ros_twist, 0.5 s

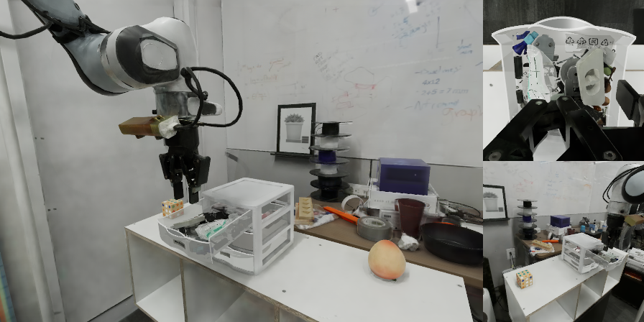R 529 23 200, 0 0 -100, -3 100 0, 48. Camera 222 -392 366, 76 63 -18, 63 -78 -3

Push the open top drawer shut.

twist: {linear: {x: -0.005, y: -0.002, z: -0.001}, angular: {x: 0.00, y: -0.02, z: 0.00}}
gripper: {position: 0.044}
